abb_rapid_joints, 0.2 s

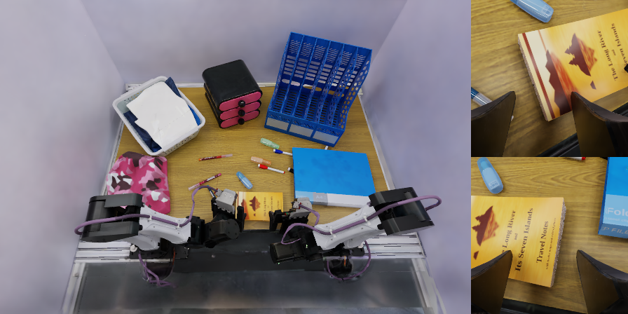R joints 100 73 19 -30 69 95, 114 -127 38, 91 20 -36, 15 -97 -17, 75. L joints -87 77 17 17 -47 -50, 121 37 30, 75 -46 -47, -40 -89 24, 65. Camera -164 42 953, 48 -1 -87, -1 -100 0
T_ROB_R: MoveAbsJ [100.3,73.4,18.8,-30.1,69.2,95.0], vmax, fine, tool0;
T_ROB_R: g_MoveTo 74.7;
T_ROB_L: MoveAbsJ [-87.4,77.3,16.9,17.2,-47.0,-50.0], vmax, fine, tool0;
T_ROB_L: g_MoveTo 64.9;

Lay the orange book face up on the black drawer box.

T_ROB_R: MoveAbsJ [100.1,77.3,17.2,-20.9,69.0,95.8], vmax, fine, tool0;
T_ROB_R: g_MoveTo 74.1;
T_ROB_L: MoveAbsJ [-87.1,80.7,15.8,24.6,-46.0,-50.0], vmax, fine, tool0;
T_ROB_L: g_MoveTo 64.7;
